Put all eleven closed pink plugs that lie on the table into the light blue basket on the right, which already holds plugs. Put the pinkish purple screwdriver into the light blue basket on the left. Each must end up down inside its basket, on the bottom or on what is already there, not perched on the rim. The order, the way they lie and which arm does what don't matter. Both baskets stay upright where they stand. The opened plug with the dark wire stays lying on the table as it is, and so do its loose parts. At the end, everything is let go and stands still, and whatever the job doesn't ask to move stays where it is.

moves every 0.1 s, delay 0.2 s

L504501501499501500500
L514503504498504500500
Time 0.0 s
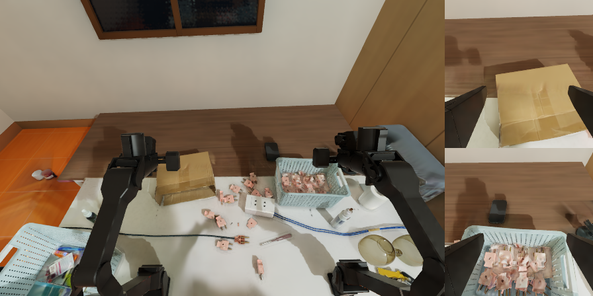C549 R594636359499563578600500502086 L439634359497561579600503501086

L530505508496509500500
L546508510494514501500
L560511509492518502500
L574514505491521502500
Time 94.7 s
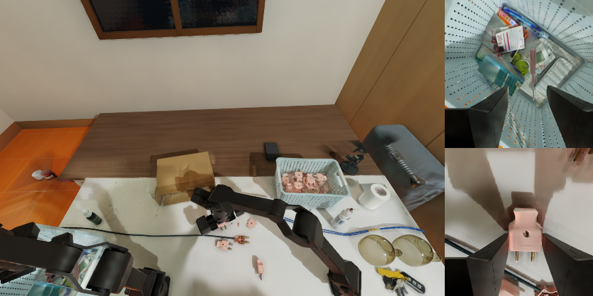C549 R495703321499600504588499547031 L369655276479598503587517546040

R500500500500500500492
R501499500500500499492
R501495500
R501490499
R501481499
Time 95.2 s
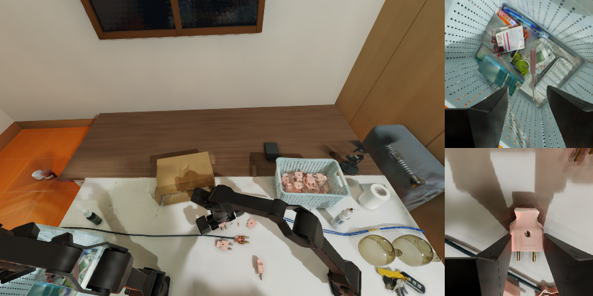C549 R495703321499600504588499547027 L369655276479598503587517546040

R501473499
R512467503501502501490
R523467508501505502490
R533468512501507503490
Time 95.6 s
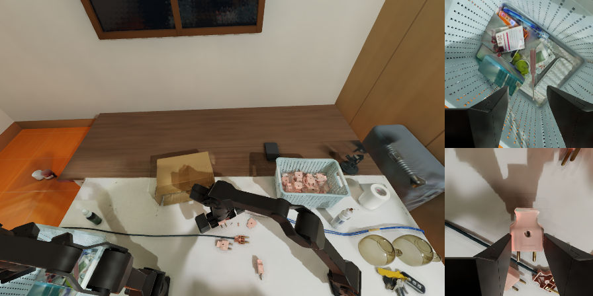C549 R496695321500600504589498546027 L369655276479598503587517546040

R539470514501509503490
R541470515502510504490
R541471516502510504490
R540470516503511504490
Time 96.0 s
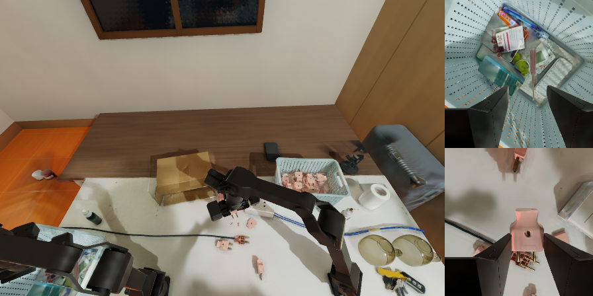C549 R509681326496600507593501537027 L369655276479598503587517546040

R540469515503511504490
R540470515503512504490
R540470515503512504490
R537472514503511504490
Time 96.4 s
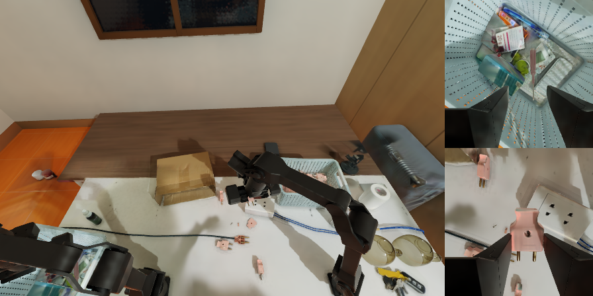C549 R524669333491599511597506523027 L369655276479598503587517546040

R534474513503511504490
R529478512502509503490
R525481510502508502490
R514489506501505501490
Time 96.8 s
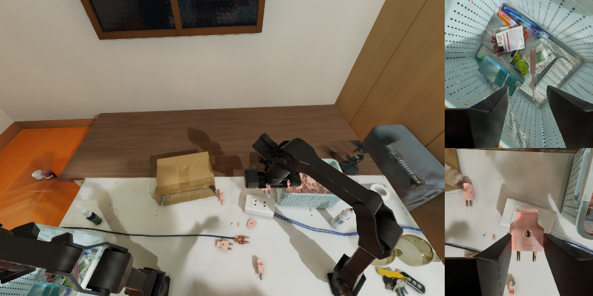C549 R538658339488598516599511507027 L369655276479598503587517546040

R504496502
hold
hold
hold
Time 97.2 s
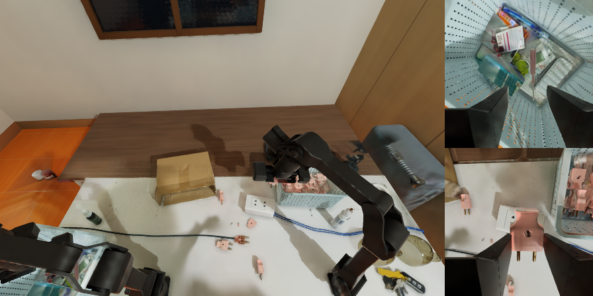C549 R543654341488598518599512502027 L369655276479598503587517546040

hold
R505503504
R517511515499501497490
R536522528498502495490
R554532536496502493490
R569538537495503492490
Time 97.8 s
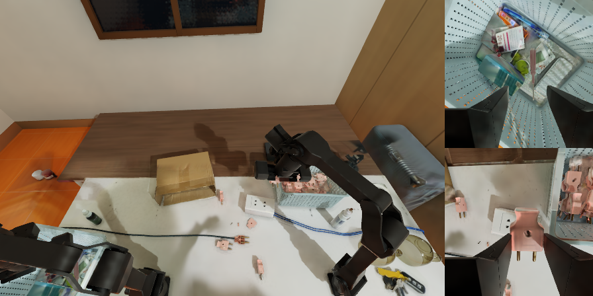C549 R548657345490598517599510501027 L369655276479598503587517546040

R576540532494503493490
R578539523493503495490
R572536513493502497490
R559528505495501498490
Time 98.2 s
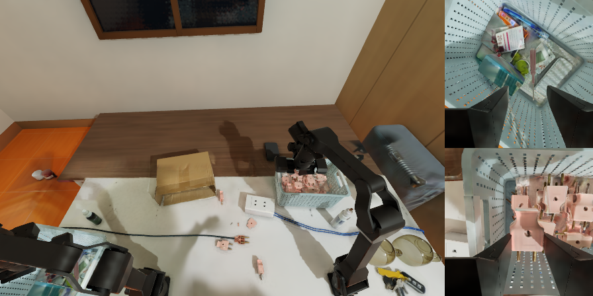C549 R574672359499599510600501496027 L369655276479598503587517546040

R536517501497501499490
R514507500
R502501501
hold
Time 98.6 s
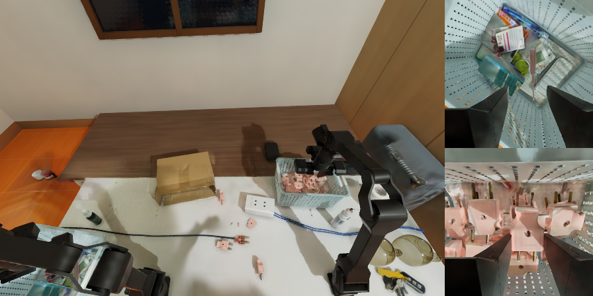C549 R595681362502600504600498494027 L369655276479598503587517546040

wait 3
R500503500
R500506500
R500504499500500500514
R500501500500500500514
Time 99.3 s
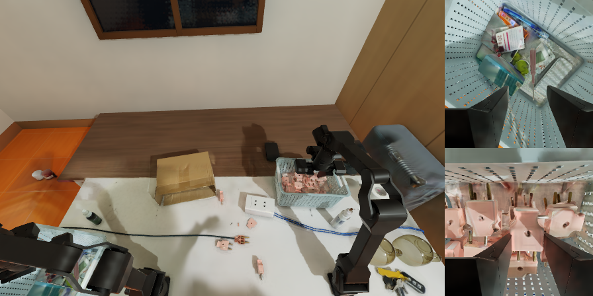C549 R595682362502600504600498494027 L369655276479598503587517546040

R500500499499500500510
hold
R497486499
R495475499501500500500
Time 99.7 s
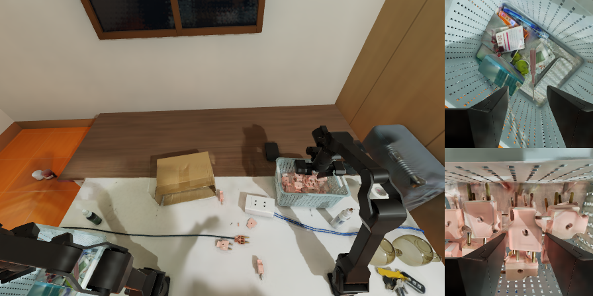C549 R595683362502600504600498494039 L369655276479598503587517546040

R482467498504501501500
R473465496506503502500
R465466495507503503495
R461466495508502504495
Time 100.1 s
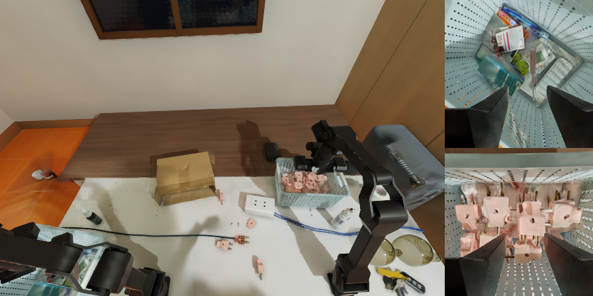C549 R590673361502600507600499494038 L369655276479598503587517546040

R463469495507502504500
R466472496506501503500
R471477496505501503500
R475480496504501503500
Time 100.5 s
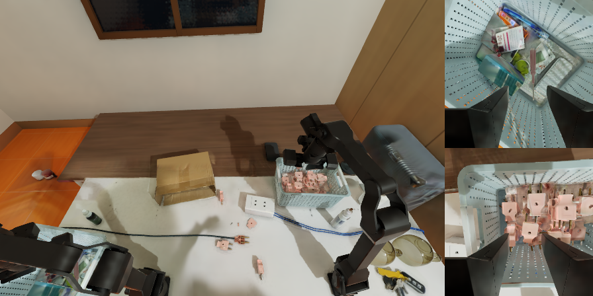C549 R575661359497599516599505491033 L369655276479598503587517546040

R486487498503501501500
R495495500
hold
hold
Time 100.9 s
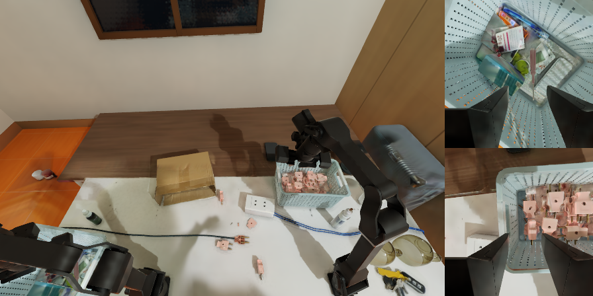C549 R567654357494598521599508490033 L369655276479598503587517546040

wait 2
R493503502500499500500
R473512508500497500500
R446523514501493499500
R421534514501491498500
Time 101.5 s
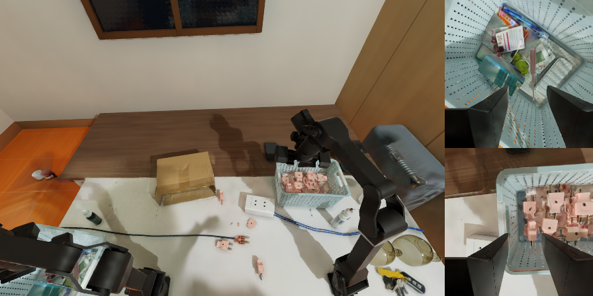C549 R565655358494598521599508491033 L369655276479598503587517546040

R402544506502489498500
R392550492503489498500
R394552479503489499500
R405549470503491499500
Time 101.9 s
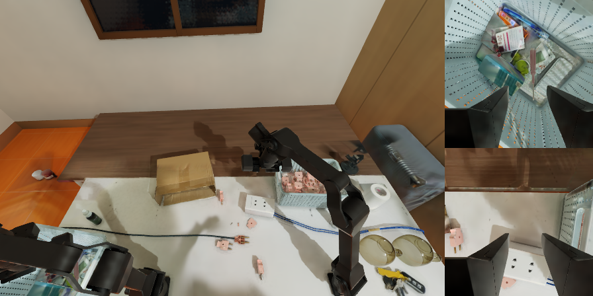C549 R532670361494597522600505504033 L369655276479598503587517546040

R427540469502493500500
R455526477502495500500
R483510491
R497501499
